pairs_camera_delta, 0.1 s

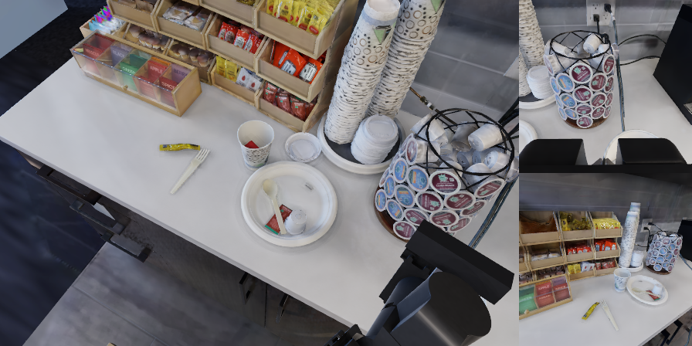R 232 149 500, 62 -34 71, 75 52 -41, 3. Camera 769, 0 -53 -85

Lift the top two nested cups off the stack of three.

position x=+27 y=+39 z=+20 rotation rx=-3.5 ry=-1.7 rz=+3.9 grip=-2
